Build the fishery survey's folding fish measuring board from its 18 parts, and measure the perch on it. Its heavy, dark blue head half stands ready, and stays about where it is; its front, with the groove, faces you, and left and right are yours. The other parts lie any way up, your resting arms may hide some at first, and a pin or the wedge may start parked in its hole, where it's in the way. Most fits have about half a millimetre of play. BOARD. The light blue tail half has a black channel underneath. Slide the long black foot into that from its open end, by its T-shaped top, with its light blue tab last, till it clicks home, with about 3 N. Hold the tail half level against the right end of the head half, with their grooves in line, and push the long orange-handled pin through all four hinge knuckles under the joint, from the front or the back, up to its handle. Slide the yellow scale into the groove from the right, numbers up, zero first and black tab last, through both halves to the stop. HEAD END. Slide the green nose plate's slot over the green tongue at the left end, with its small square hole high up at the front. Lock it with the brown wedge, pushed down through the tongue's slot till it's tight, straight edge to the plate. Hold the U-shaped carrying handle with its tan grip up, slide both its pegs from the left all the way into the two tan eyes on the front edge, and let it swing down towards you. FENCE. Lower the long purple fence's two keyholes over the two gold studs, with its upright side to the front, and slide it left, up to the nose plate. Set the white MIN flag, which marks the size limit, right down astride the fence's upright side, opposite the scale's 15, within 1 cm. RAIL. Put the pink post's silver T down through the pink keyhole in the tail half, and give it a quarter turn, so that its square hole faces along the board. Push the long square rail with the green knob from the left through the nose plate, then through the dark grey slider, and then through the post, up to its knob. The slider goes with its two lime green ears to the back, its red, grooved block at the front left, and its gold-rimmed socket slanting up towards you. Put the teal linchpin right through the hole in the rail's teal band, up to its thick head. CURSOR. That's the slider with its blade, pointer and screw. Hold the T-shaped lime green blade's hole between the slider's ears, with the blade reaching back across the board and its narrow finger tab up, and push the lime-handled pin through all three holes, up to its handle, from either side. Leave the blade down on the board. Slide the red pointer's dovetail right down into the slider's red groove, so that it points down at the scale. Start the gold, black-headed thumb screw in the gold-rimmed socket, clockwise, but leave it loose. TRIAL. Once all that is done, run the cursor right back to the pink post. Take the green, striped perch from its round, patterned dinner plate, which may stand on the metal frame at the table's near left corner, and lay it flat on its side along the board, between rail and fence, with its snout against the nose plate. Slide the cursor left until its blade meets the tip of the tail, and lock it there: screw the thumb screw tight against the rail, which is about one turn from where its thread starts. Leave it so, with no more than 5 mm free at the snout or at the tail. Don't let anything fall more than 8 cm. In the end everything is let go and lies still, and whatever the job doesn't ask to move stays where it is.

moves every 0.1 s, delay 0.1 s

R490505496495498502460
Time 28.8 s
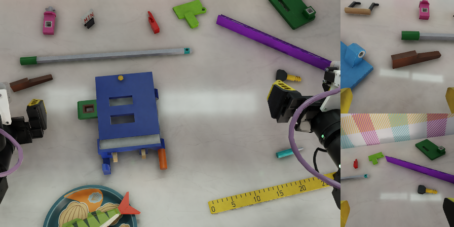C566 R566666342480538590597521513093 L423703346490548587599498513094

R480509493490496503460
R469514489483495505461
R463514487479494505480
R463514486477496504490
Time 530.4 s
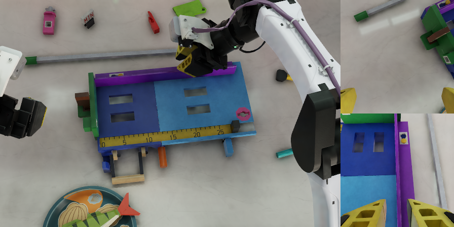C566 R511687361429570491490503599020 L436673332516587546595499468084

R528485493499520490500 L512508543506506497495
R525487501502518490500 L512502543508507497495
R525493503502519490500 L514498546510508496495
R525498502501519489500 L515498549511509495495
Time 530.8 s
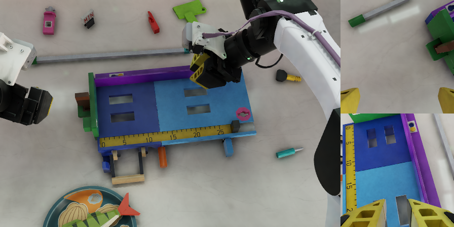C566 R518682355433574497505509599020 L438680340518588544594499466078

R526501500499520489500 L516499551511509495495
R527497501501520490500 L516502552511509495495
R528494502502521490500 L517502552511509495495
R528494501502521490500 L517501551511510494495
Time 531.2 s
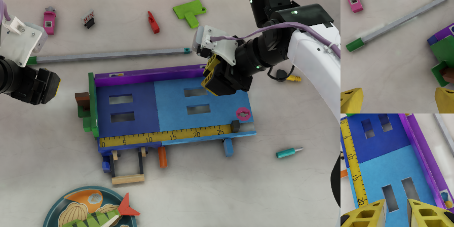C566 R524681350439579504521512597020 L440683353522585548592498461071

R527494502502521491500 L517501552511510494495
R528496501502522491500 L517502552510510495495
R528497502502522491500 L516502551510510495495
R529496501502523491500 L516503550510510495495
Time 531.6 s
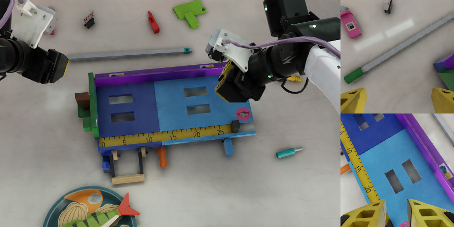C566 R531679346445583512538512591020 L444687367527582550589498455064

R530494502503524491500 L516504549510510495495
R528495503503522492500 L515503544509509495495
R531494501503524492500 L515504544509509496495
R534493500503527492500 L516504545509510496495
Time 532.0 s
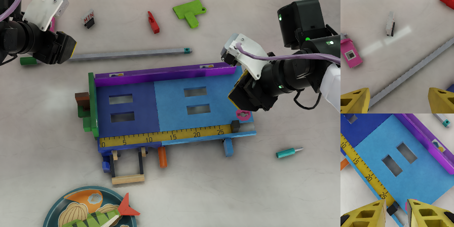C566 R537677342452586520555511583020 L447691380532579553587498450057

R537493497504530492500 L515505545509510496495
R538491497505531492500 L515506540509509496495
R530493504505524494500 L511504526507508496495
R528494506505523494500 L509501521506507497495
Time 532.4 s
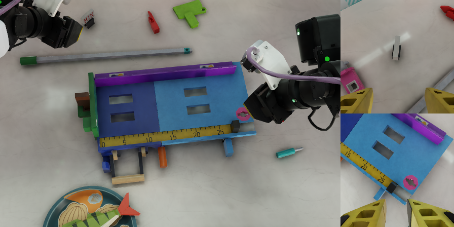C566 R546675337462588529573509568020 L450695392537575555584499446051

R527496507505522494500 L508498519506506497495
R527497504505521494500 L508498519506506497495
R523495507506518495500 L507501514504505497495
R522494509506516495500 L506502510503505497495
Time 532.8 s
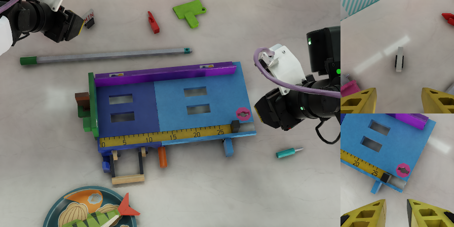C566 R551674334469588535583508555020 L451695396539573556583500444044

R520496509506515495500 L505501508503504498495
R520496509506514495500 L504499507503504498495
R519496509506513495500 L504499507503504498500
R519495510506513495500 L504499506503504498500
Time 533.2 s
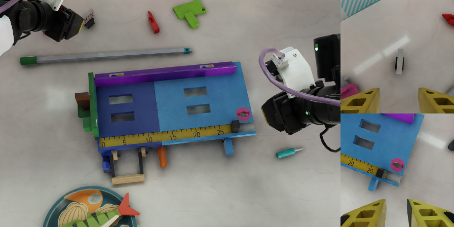C566 R554673332473588538588507547020 L451695397539573556582500443037

R519495509506513495500 L503501505502503498500
R518496509506512495500 L503501503502502499500
R515496510506510495500 L502499503
R513497512506508495500 L501498502
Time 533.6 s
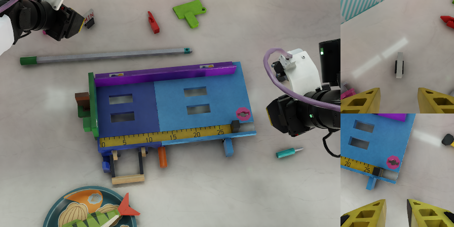C566 R556672331475588540591507541020 L452696398542571556581499441037

R512497513505506495500 L501498501
R511497513505506495500
R511497513505505495500
R509497512505505496500
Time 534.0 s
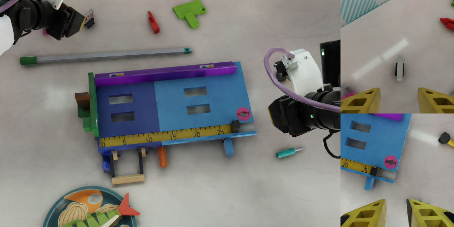C566 R557672332478588542592505538020 L452695398542571557580500440037

R507498509504503497500
R504499506502502498500
R502500503
hold
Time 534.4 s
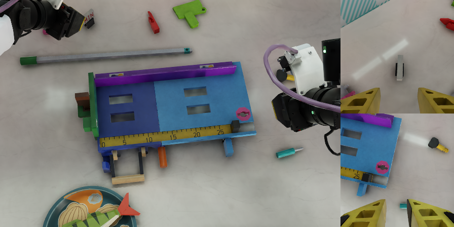C566 R559671334482587546594501535020 L452695398542571557580500440037

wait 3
L505506501500502500500
L510512504500503500500
L512517506500504500500
L511522508500505500500
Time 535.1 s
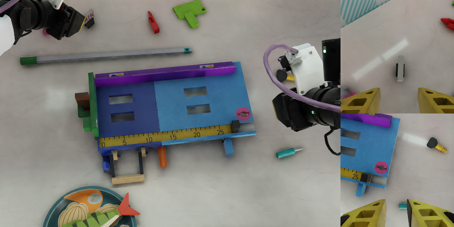C566 R559671334482587546594501535020 L452696399542571557580500440037

L513521508500505500500
L515518509500505499500
L514510507501504499500
L515508506501504499500
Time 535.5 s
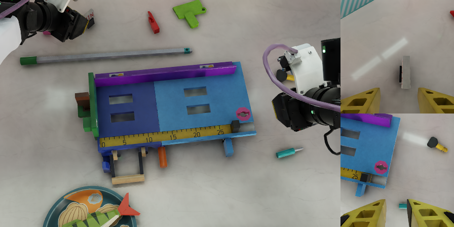C566 R559671334482587546594501535020 L453703402543571555579500439037

L516507504501503499500
L515508505501503499500
L514509503
L513510503
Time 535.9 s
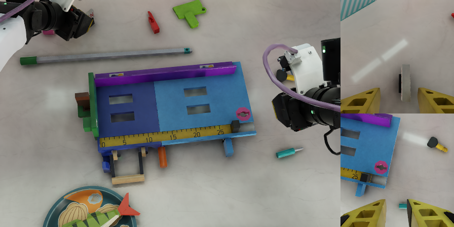C566 R559671334482587546594501535020 L455705404544570556578500438037

L512509504
L512509504
L512508504
L511507501
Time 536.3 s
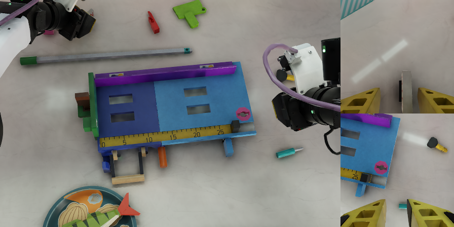C566 R559671334482587546594501535020 L456707406544570556578500437037

L510505500
L508504499
L508504499
L507505498
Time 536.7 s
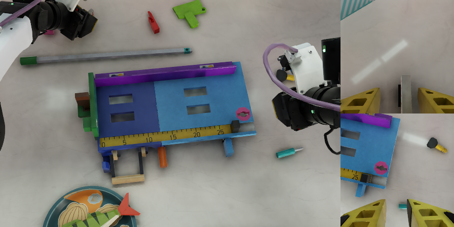C566 R559671335482587546594501535020 L457707406545570556578501437037

L508505498
L507505498
L505503499
L502501500
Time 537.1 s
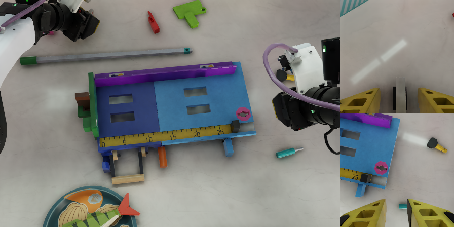C566 R559671335482587546594501535020 L459708406545570555577500436037

hold
L499498501
L499499501
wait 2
L499500500500500500463
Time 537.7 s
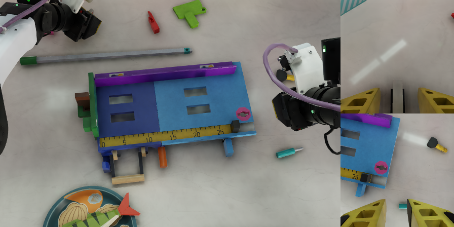C566 R559671334482587546594501535020 L459708406545570555577500436037

L499500500500500500463
L499500500500500500486
L499500500499500500488
L499500500500500500488
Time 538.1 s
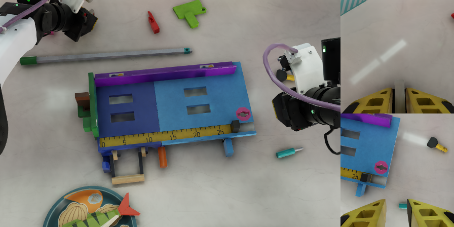C566 R559671334482587546594501535020 L459708406545570555577500436013

L499500499499500500488
L499501498
L499502498
L499501498
L499501498
L500501498
L500501498
hold
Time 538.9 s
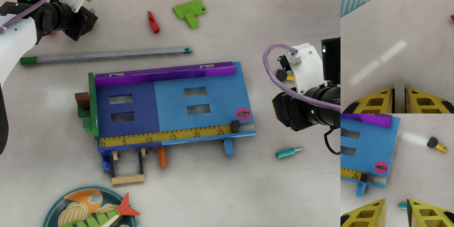C566 R559671334482587546594501535020 L460708406546570555577500436013

hold
hold
hold
hold
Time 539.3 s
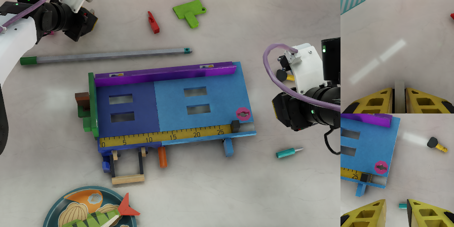C566 R559671334482587546594501535020 L459708406546571554577499436013

hold
L500500501501500500514
L500500500501500500512
L500500501501500500510
hold
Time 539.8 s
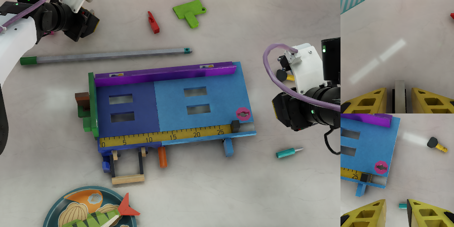C566 R559671334482587546594501535020 L459708406546571554577499436024

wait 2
L500498500
L500495500
L499495500
L500495500
L500495500
L500496500
L500496500
L500495500
L500496500
L500496500
L500496500
L500496500
L500496500
L499496500
L499496501
L500495501
L500494501
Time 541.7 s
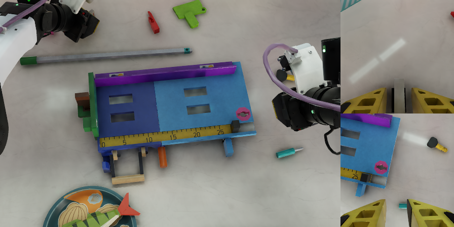C566 R559671334482587546594501535020 L459709406546571554577499436024

L500494501
L500495501501500500476
L500495501501500500476
L500495501501500500487
L500495501501500500487
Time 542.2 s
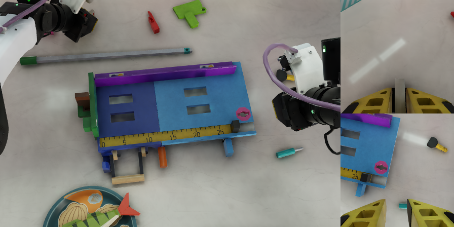C566 R559671334482587546594501535020 L459709406546571554577499436013

L500495501501500500487
L500495501
L500495501
L500496501
L500497501
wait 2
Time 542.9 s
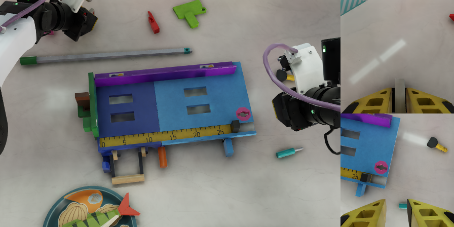C566 R559671334482587546594501535020 L459708406546571554577499436013

hold
L500490500
L500480500
L500465500
L499453500
L510459488499505501490
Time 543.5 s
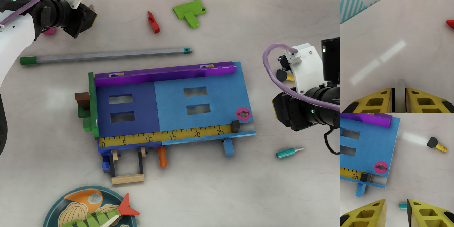C566 R559671334482587546594501535020 L460703406546570555577500436013

L521472475497510501490
L523491469495512502490
L532503463494516503490
L536511458492518503490
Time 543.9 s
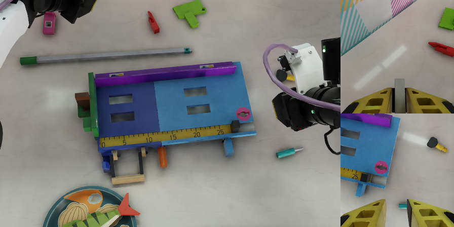C566 R559671334482587546594501535020 L463688404549567556573503432013

L538511455492519503490
L527509465494515502490
L527504465495515502490
L528501464496516502490
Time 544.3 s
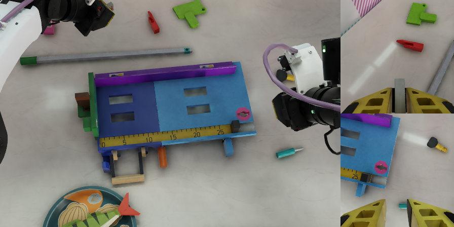C566 R559671334482587546594501535020 L473688395555570546563502422013

L532501459495518502490
L527504465495515502490
L528504463495516502490
L528505461494517502490
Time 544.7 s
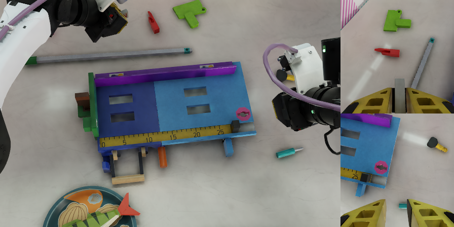C566 R559671334482587546594501535020 L482685388560569539552503414013

L531505457494518502490
L525506464494515501490
L526503462495515501490
L527502460495516501490
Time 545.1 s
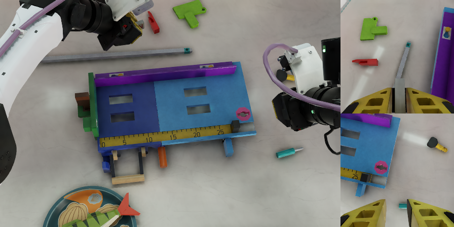C566 R559671334482587546594501535020 L490683381565570531540503408013

L527502459494517501490
L529502458494517501490
L526502461494516501490
L522499466495514501490
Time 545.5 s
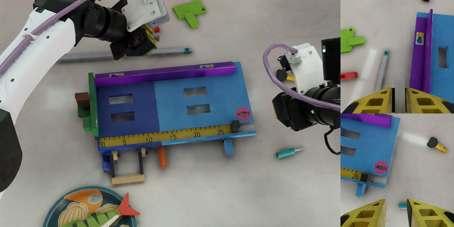C566 R559671334482587546594501535020 L499682372568570521527502404013

L516497474496511500490
L513501479497509500490
L510507482497508500490
L509510482497507500490
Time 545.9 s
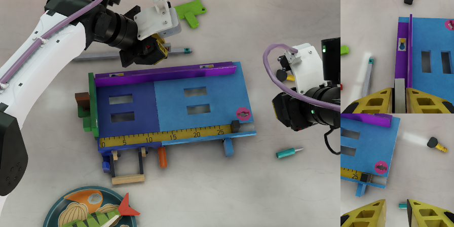C566 R559671334482587546594501535020 L504681367570570515519502402013

L507510483496506500490
L506513485496505501490
L505513489497505500490
L504516490497504500490
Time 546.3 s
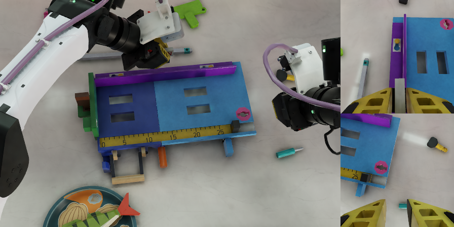C566 R559671334482587546594501535020 L505682365570571512517501401013

L504518490497504500490
L504515491498504500490
L505510493498504500490
L505507493499504499490
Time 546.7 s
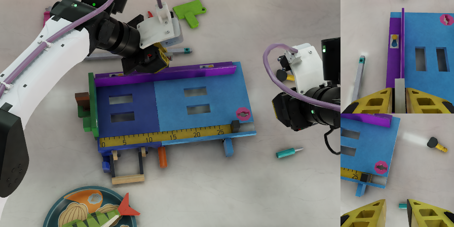C566 R559671334482587546594501535020 L504685364569571511516500401013

L505507493498503499490
L505507493498503500490
L505507492498503500490
L504507492498503500490
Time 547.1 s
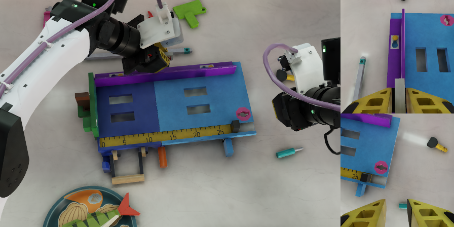C566 R559671334482587546594501535020 L505685364570571511515501401013

L503507494498503500490
L501506496
L500504499
L499505499
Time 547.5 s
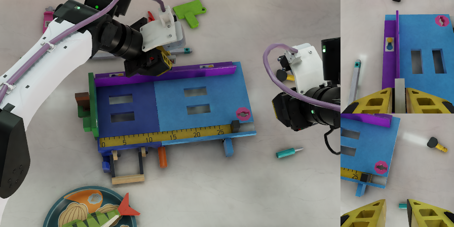C566 R559671334482587546594501535020 L506686363571570509513500401013

L499505499
L499505500
L499505500
L499505500
L499505500
L499504500
L499504500
L499504500
L499504500
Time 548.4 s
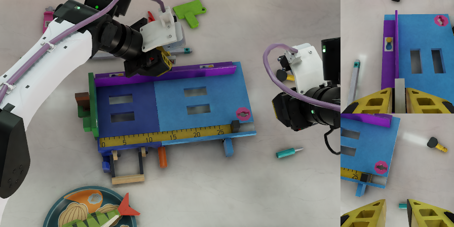C566 R559671334482587546594501535020 L506686363571570509512500401013

L499503501
L500503501
L500503501
L500502501
hold
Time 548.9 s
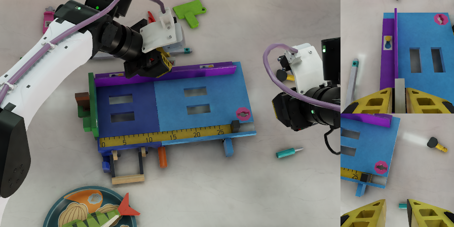C566 R559671334482587546594501535020 L506687362570571508512499401013

hold
L500498501
L500498501
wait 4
L498501502
L497503504
L496504505500499500490
L498506503
L499508502
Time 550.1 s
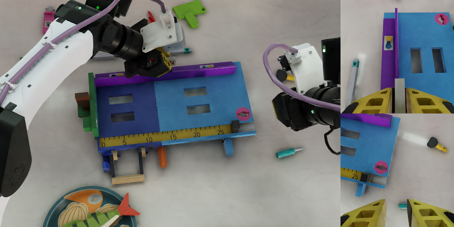C566 R559671334482587546594501535020 L506687363570571508512499401014

L499508502
L498508502
L498507502
L498507502
L499507502
L499507502
L499507502
L498506501
L499504501
L499501501
